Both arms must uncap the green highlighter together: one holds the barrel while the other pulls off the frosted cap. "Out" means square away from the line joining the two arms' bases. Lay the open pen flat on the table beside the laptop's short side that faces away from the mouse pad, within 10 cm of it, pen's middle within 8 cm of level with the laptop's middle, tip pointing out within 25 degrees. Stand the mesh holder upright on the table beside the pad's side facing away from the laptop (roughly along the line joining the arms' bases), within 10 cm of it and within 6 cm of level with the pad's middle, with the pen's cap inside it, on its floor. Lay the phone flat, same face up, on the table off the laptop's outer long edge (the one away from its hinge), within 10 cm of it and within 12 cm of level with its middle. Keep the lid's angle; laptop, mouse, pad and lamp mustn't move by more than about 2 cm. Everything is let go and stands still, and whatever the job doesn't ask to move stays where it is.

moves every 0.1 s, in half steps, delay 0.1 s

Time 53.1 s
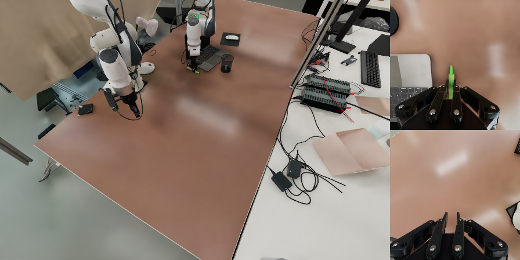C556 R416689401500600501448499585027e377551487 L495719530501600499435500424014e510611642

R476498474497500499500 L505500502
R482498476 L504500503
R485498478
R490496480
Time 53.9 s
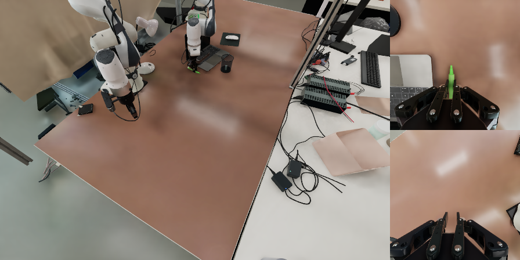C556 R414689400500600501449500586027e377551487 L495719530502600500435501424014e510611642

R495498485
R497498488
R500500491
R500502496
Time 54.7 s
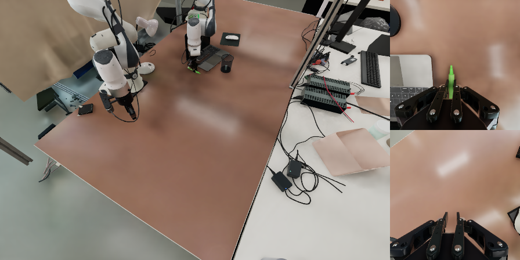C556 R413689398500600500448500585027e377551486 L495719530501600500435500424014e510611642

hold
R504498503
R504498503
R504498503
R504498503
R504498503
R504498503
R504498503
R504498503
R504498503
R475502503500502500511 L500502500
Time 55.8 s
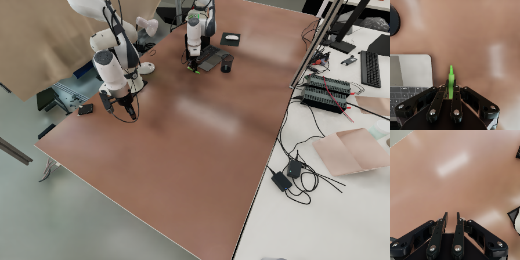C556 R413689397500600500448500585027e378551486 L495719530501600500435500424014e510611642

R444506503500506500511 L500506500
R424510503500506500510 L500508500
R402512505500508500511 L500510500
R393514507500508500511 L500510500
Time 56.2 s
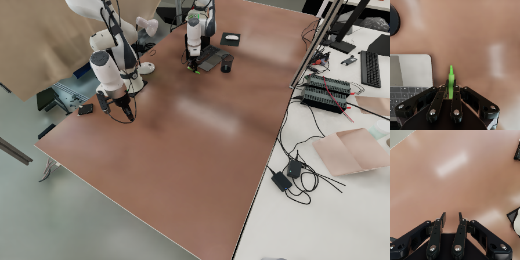C556 R407690397500600501450499587038e377551486 L495720530501600500435500424014e510611642

R401512507498506501510 L500512500
R401512507497506499511 L500512500500500500514
R403512507496506500511 L500510500
R410512508496506500510 L500510500
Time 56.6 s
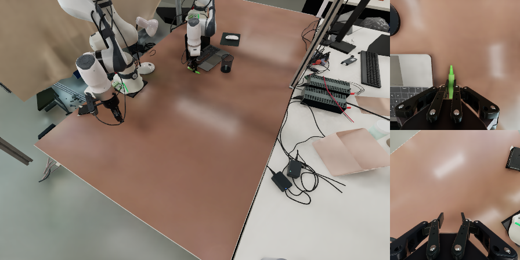C556 R393692397500600502453498588055e375551486 L495720530501600500435500424018e510611642

R407512509496506500510 L500510500499500498509
R405514510496506500510 L500508500
R411514509496506500509 L500508500
R410518512496506500508 L504478498
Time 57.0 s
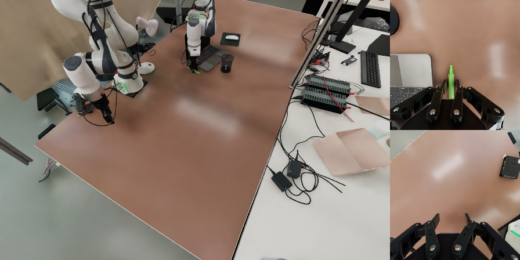C556 R380693397500600502457498590070e374552487 L495720531501600500435500424030e510611642

R410520516496506500508 L507448497
R414522519496506502507 L511424495
R411526527496506502509 L519396493
R411528532497506504509 L528378493
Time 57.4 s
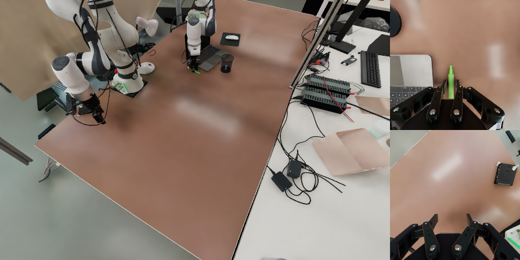C556 R368694399501600501460499592078e372552488 L495717530501600499435500424030e511610642

R416528534497506504508 L529380495500498500500
R415530541497506504500 L541390502501494502500
R414530548497506504500 L553404512502488504500
R424528545 L553422517502486504500
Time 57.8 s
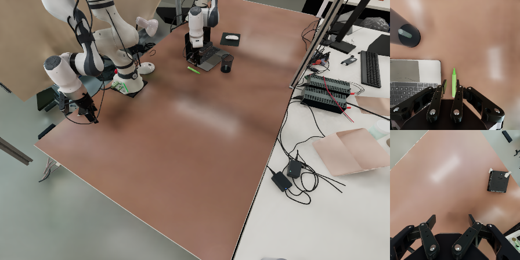C556 R357697403501600501464499593087e371552489 L501703528503600498437501422030e512604644

R427528551497504504500 L560434527503480505511
R429530556497504504500 L564442536503474505511
R433530559 L566446544503472507510
R431532564498504501500 L570446549503468505500
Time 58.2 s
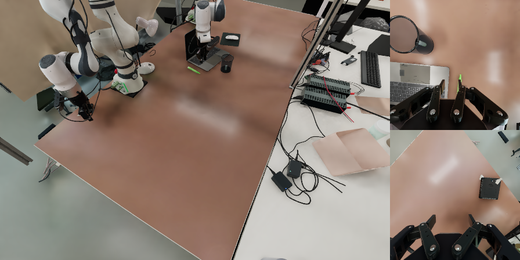C556 R346700410501600501466499594087e370552490 L512696529503600498444500417041e516599646

R432532566498504501500 L574444549503466505500
R434530565499504503500 L574444547502466504500
R433530568497504504500 L574442547500466504500
R433532568497506504500 L574444547500466504500
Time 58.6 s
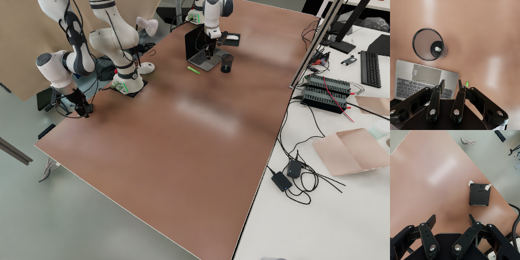C556 R337703418502600501469500595087e369552491 L524692533502600500456501410041e521594649

R435532569497506504500 L571444546500466504500
R432532570499504503500 L574454544500464504500
R434532570499504503500 L574464544500464504500
R436530566499504503500 L568472540500466504500
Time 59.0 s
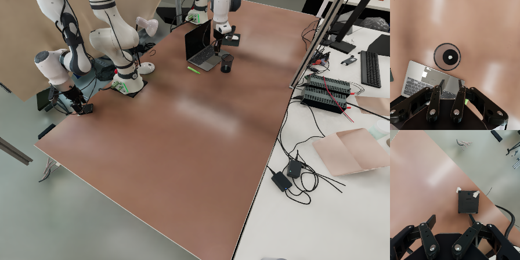C556 R327707427501600500471500596087e368553490 L537688538502600501469501405041e525589653

R456524548 L544476532498474505500
R470528534 L533484526498478505500
R481532520 L524488522498480505500
R485536516502502504500 L521490521497480504500
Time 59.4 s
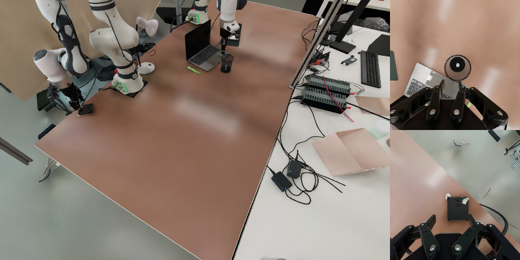C556 R321709434502600499473502596087e368553487 L547688542502600502480502402041e528587655

R485536519505502506500 L519488517495482504500
R480532523507500510500 L517486516495484504500
R475528526508500512500 L514484515497486504500
R474522524508500512500 L513480514497486504500
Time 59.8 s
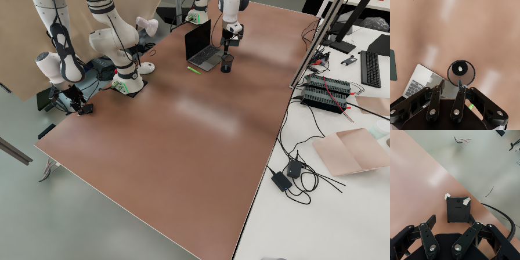C556 R321713434504600497474504597087e370553475 L551690543502600502485502401041e529587655

R475520521506500508500 L511480513497486504500
R475516521505502506500 L510480511495486504500
R476514520 L508480512495486504500
R478510519 L504480509495488504500
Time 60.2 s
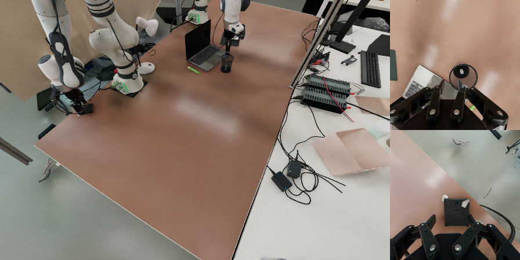C556 R320716435502600499474501596087e373555466 L553691544502600502488502401041e530587655

R481506516 L500476509497490504500
R483504515 L495474507497492504500
R485502514 L494474505497492504500
R486502513 L494474505497494504500
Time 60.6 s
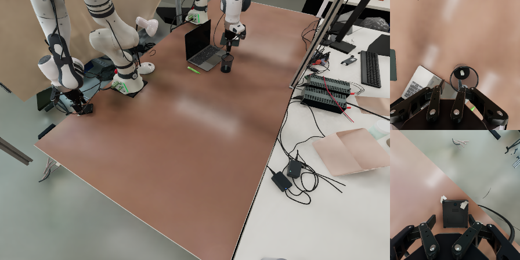C556 R320717436502600500474501597087e373555464 L554692545502600502490502401041e530587655

R486502513 L494474505497494504500
R488504512 L495476507497494504500
R492504511 L497482508
R496504506 L496490506
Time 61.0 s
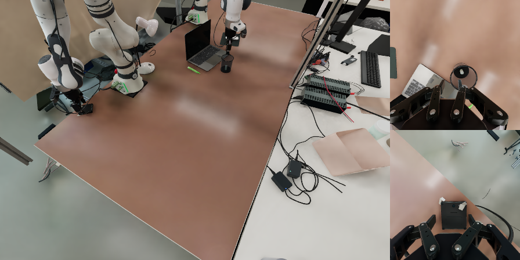C556 R318717437501600500475500597087e373556464 L554689545500600500492500400041e530586656

L497498504
L497504499
L498506496
L500506496
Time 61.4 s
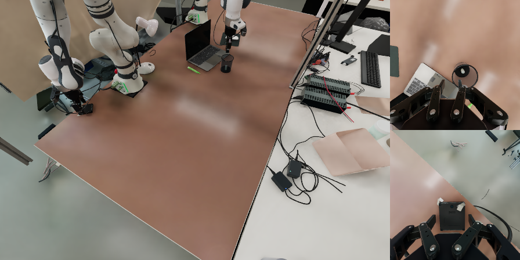C556 R318717437500600501475499597087e373556463 L553688546500600500493500400041e530584657

L502504495
L502502495
L502502495
L502502495
L502502495
L502502495
L502502495
L502502495
L502502495
L502502495
L502502495
L500502496
L500502496
hold
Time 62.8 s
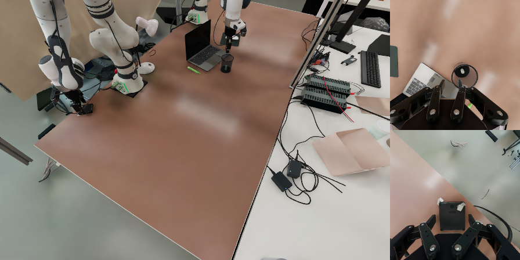C556 R318717437500600501475499597087e373556463 L554688546500600500493500400041e530584657

hold
hold
hold
hold
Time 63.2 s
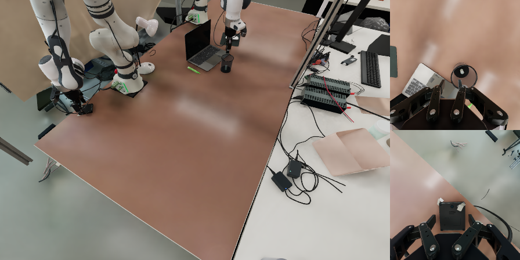C556 R318717437500600501475499597087e373556463 L554689545500600500493500400041e530585657

L501520502
L503538501
L504538500
L504544500
L506540499
L506536499
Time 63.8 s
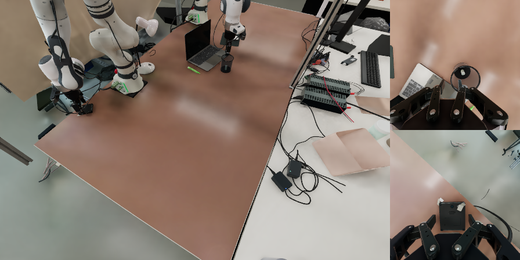C556 R318717437500600501475499597087e373556463 L553694545499600501493501400041e530587655

L506528499
R500504500 L506520499
R500510500 L506514499
R500514500 L506510499
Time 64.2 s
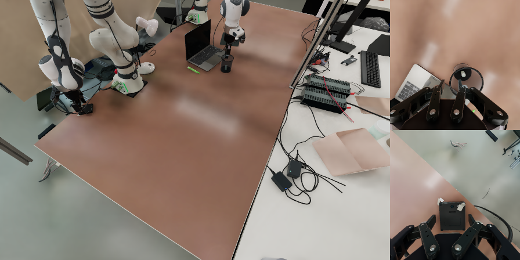C556 R318717437500600500475500597087e373556462 L553699545499600501494501400041e531589654

R497518504 L507508501
R495522509 L507510501
R495524513 L507510501
R493522517508500503500 L505508502
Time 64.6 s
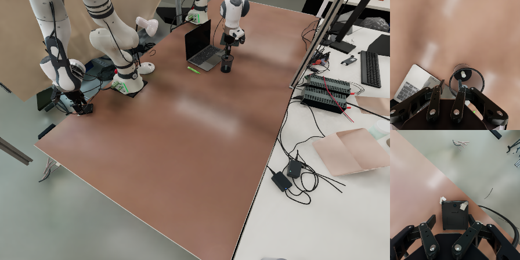C556 R319718436501600497475503597087e372556462 L554700545499600501494501400041e531590654

R492518515508500503500 L505504502
R491516513508500503500 L505502502
R491514513507500501500 L505500502
R491512513507498501500 L505500502
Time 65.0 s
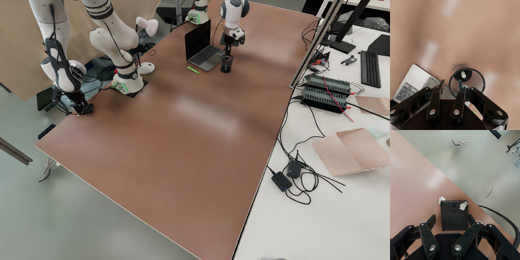C556 R319719436501600497476503597087e372557460 L554701545499600501494501400041e531590654

R491512513505498502500 L505502502
R495510509 L504502503
R497506504 L502502504
L502502504
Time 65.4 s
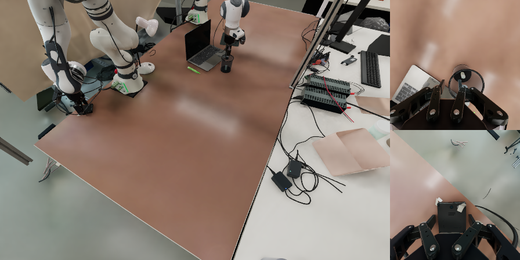C556 R318721438500600500475500597087e372558458 L554701545499600500494500400041e531590654

L500502504
R501496497 L500500504
R501496497
R504496498
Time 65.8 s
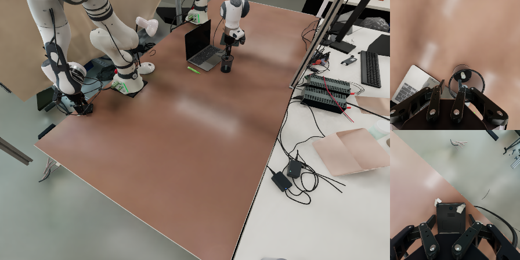C556 R318721438500600501475499597087e372559456 L554701545499600500494500400041e531590654

R504496498
R504496498
R504496498 L501498502
R504496498 L501498502
R504496498 L501498502
R504496498
R504496498
R504496498 L501498502
R504496498
R504496498
R504498500
R504498503
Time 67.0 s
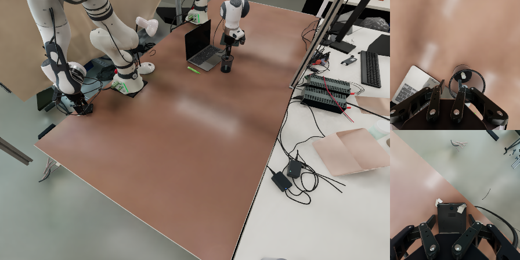C556 R318721437500600500475500597087e372558457 L554701545499600500493500400041e531590654

hold
hold
hold
hold
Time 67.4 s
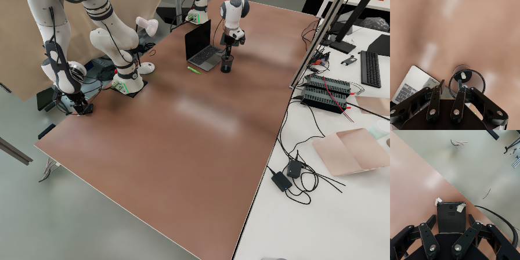C556 R318721438500600499475501597087e372558458 L554701545499600500493500400041e531590654

hold
L500498500500500500488
L500500500500500500488
R499502498503500501492 L500500500500500500477
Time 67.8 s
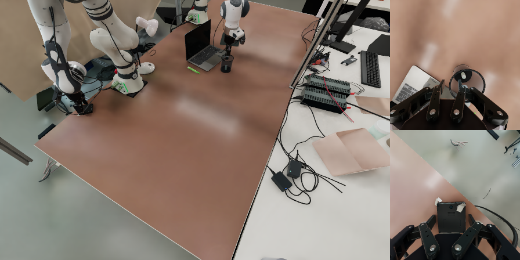C556 R318721438500600499476501597087e372558458 L554701545500600500493500400035e531590654

R499500498503500501492 L500502500500500500488
R500500500503500501486 L500500500500500500480
R498502501502500499493 L500500500500500500490
R499502503502502499482 L500500500500500500483
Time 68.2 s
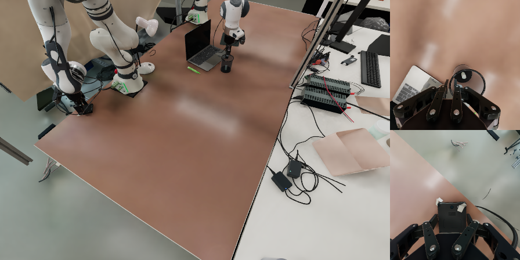C556 R318720437500600499475500597075e372558458 L554701545500600500493500400013e531589654

R499502503502502499488 L500500500500500500491
R499504503502502499460 L500500500500500500492
R499504503502500499460 L499504503502500499494
R499470503502500499460 L499472503502500499494
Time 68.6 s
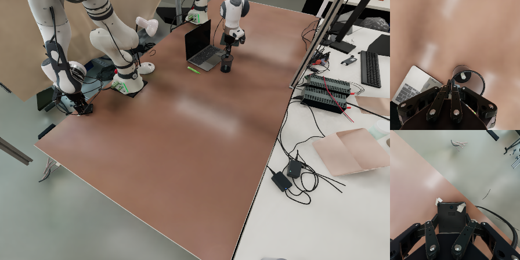C556 R318720437500600500475500597072e372558458 L554700545500600500493500400007e531589654

R499442503 L499442503502500499494
R506440499e464462679 L499442503
R521418488491502495490e449466764 L498420501
R536400483487504491490e453478809 L497408499
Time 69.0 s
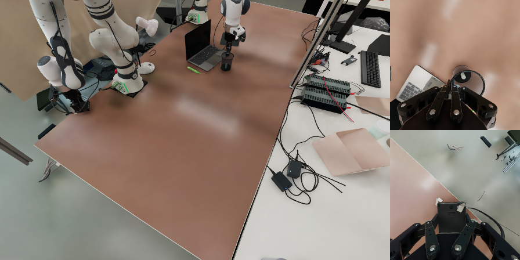C556 R314716440496600506474493596072e372556464 L555696546500600500493500400007e530587655

R534414484484504490490e458488778 L497428499
R518422487484504494490e471496736 L496452495
R498432492486506498490e485504685 L495476494
R492448493486506498490 L495494494
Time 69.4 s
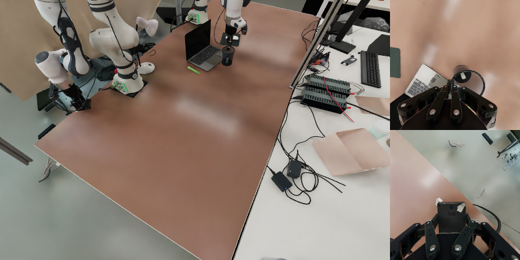C556 R319710439499600505473495596072e368553486 L555686546501600500493500400007e529583658

R494466492490504498490 L495498494
R493482495 L495498494
R491490500 L496498491
R488492503 L497498490
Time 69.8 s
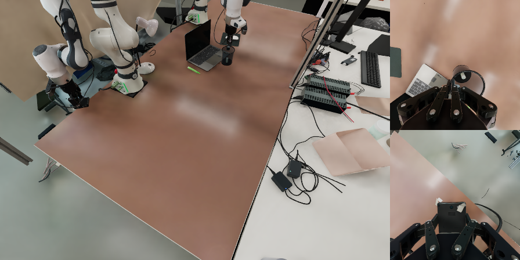C556 R320706437500600499475501597072e367554500 L554686547501600501493501400007e529583658

R488492503 L499498489
R487492502 L500498491
R487492502 L500502491
R491494500 L501504493
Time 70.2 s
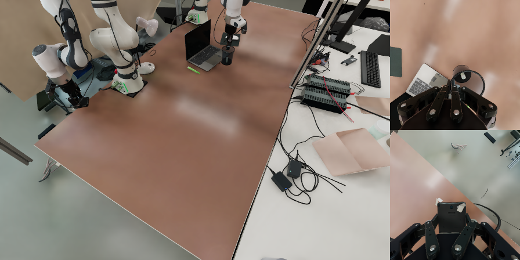C556 R319705438500600500475500597072e367554500 L554685546501600501493501400007e529583658

R496496500 L499506494
R501500497 L498506496
R504500498
hold
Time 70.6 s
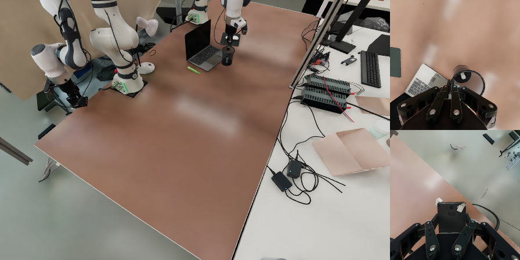C556 R318705438499600500476500597072e367554500 L554685545501600501493501400007e529584657

hold
L498496501
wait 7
R525500477499492498490 L504498522
R544500457499484498490 L510498540500502500494
R561500437499480498490 L515498559500504500494
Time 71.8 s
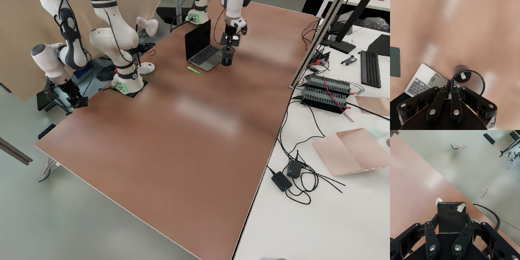C556 R319704437500600500474500597072e367554500 L554686545500600501493501400007e529584658

R570500429502476499490 L520496575
R573500425502478499490 L522494583498508501494
R572500428502480499490 L521492585498508501494
R570502429502480499490 L517492587498508501494
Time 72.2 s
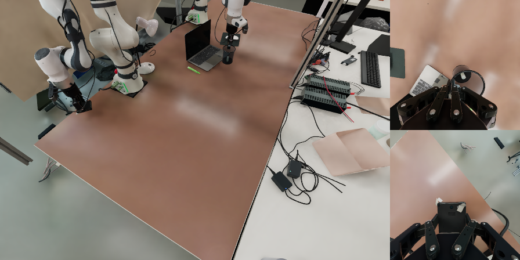C556 R329704426499600499461500592072e367553498 L557686552500600502492502400007e530580661

R569504431502482499490 L515492586497508499494
R565506431502482499490 L515494586496508500494
R563508432503480501490 L515494586496508500494
R560508431504480503490 L516494588496508500494
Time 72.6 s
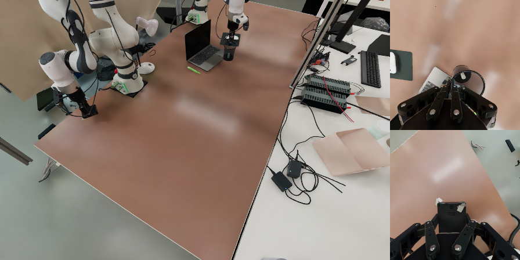C556 R342703416501600498451502587072e367553494 L560686562500600502490502401007e530573667

R554510432504478505490 L515494586497508499494
R554512436505476506490 L515494586497508499494
R554516441505476506490 L515494586497510499494
R550516447506476508490 L513494583496510500494
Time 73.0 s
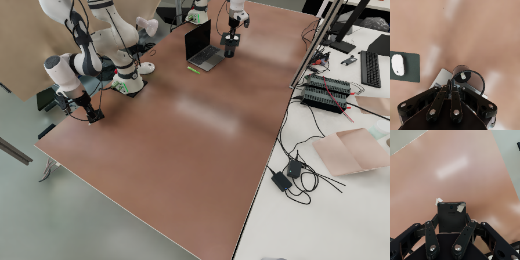C556 R354702407503600497442504581072e367553490 L562686571500600502488502401007e530568673

R555518453506476508490 L516494583496508500494
R560518458504476509490 L517492585496508500494
R560518464503476507490 L515492582497508499494
R566518471503476507490 L515492582497508499494
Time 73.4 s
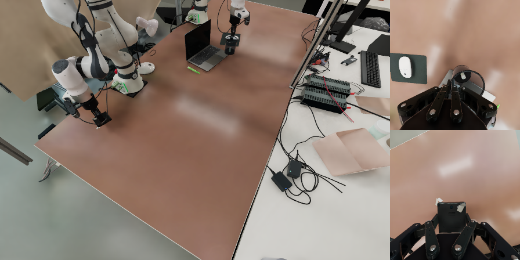C556 R365702401503600499433503574072e370552484 L565686581499600502485502401007e529564679

R570516475503476505490 L515492582495508498494
R571516477503478505490 L514492580495508498494
R576518483503478505490 L513492583495508498494
R579520489503478505490 L513492583495508498494
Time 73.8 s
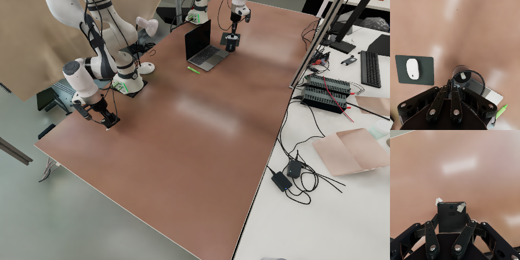C556 R378701399503600499424503565072e372552481 L567686590499600502483502401007e528561685

R581520494503478505490 L513492583495508498494
R585522497503478505490 L515492582495508498494
R587524500503478505490 L515492582497508499494
R589524501503480505490 L514492580497508499494
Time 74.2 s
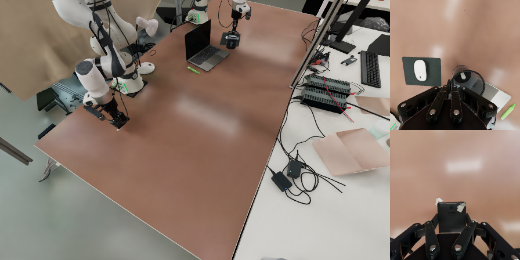C556 R392701398503600499416503554072e375552480 L570686600499600502481502402007e527558690

R588524504503480505490 L514492580495510498494
R588524504501480506490 L514492580495510498494
R586524503501482506490 L512492581495508498494
R588524507501482506490 L512492581495508498494
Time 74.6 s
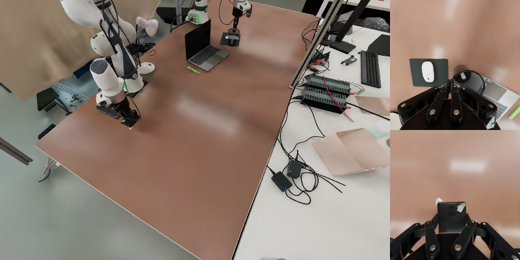C556 R406701400502600500410502543072e378552478 L573686609499600503479502402007e526556695

R588524509501482506490 L512490581495508498494
R587526509500482504490 L511490579495508498494
R587526514500480504490 L511490579495508498494
R586526518500480504490 L511492579494508496494
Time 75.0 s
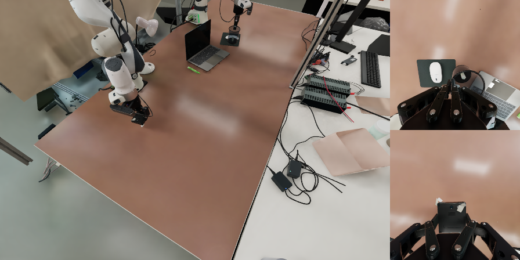C556 R420700404502600500405502532072e381551477 L575686619498600503477502403007e524554701

R585526519500480504490 L510492577494508496494
R585526525500480504490 L509492578494508496494
R584526531500480504490 L509492580495510498494
R583528533500482504490 L510490577495510498494
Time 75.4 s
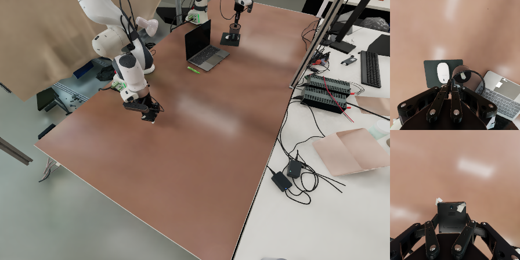C556 R433700409502600500402502520072e384551477 L578686628498600502475502403007e522552706

R583528538500482504490 L510490577495508498494
R584528542500482504490 L512490576494508496494
R585528543500480504490 L510492575494508496494
R586528545500480504490 L510492575496508495494
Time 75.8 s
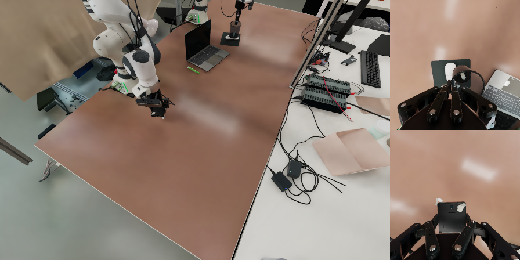C556 R444700416501600500400501508072e388551477 L581686638498600502472502404007e520551711

R585530548500480504490 L510492577496510495494
R583530549502482504490 L510492577496510495494
R581530552502482504490 L513492578495510494494
R580530555502482504490 L513492578497510493494
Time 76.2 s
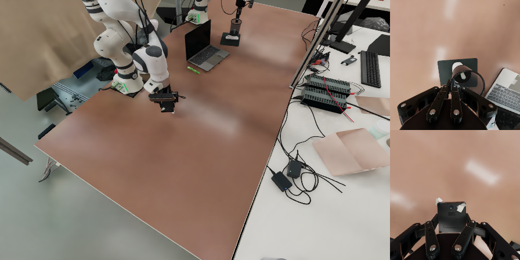C556 R456700425501600500400501496072e391551478 L583686647497600502471501404007e518551715

R579532558502480504490 L513492578497510493494
R576532561502480504490 L513492578498512492494
R576532566502480504490 L514492580498512492494
R574532566502480504490 L514492580498512492494
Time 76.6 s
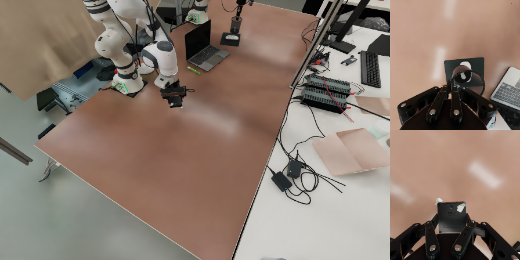C556 R467700434502600499401502484072e396552479 L585686656496600501469499405007e516550719

R571532570502480504490 L514492580498512492494
R570532573503482505490 L515492582498512492494
R569534574503482505490 L514492580500512491494
R569534578503482505490 L514492580500512491494
